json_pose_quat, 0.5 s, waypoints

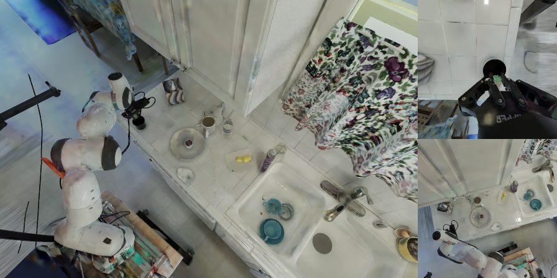R 547 413 300, -2 -1 -100, -100 6 2, 27. Camera 240 -392 1438, 36 28 -89, 61 -79 0
{"arm": {"position": [0.547, 0.413, 0.300], "rotation": [0.011, 0.685, -0.728, -0.004], "gripper": 0.027}}

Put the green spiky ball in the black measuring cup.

{"arm": {"position": [0.547, 0.404, 0.255], "rotation": [0.002, 0.684, -0.729, -0.003], "gripper": 0.000}}
